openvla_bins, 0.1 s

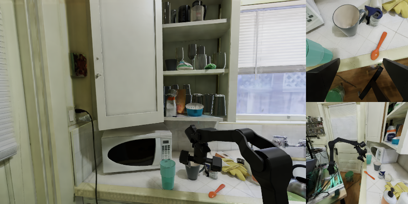R 231 331 736, 15 80 58, 93 8 -35, 86. Camera 569, -2 -99 -11

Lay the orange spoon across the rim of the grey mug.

145 145 135 124 153 128 255
